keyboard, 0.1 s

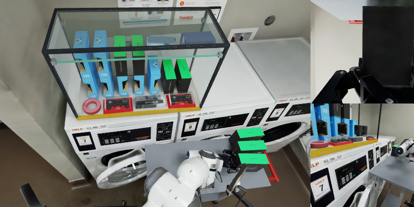R 587 1121 390, 98 22 1, -1 3 100, 60. Camera 1028, 5 81 58, 100 -7 0

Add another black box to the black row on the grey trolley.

> d2 f2 w1 x40
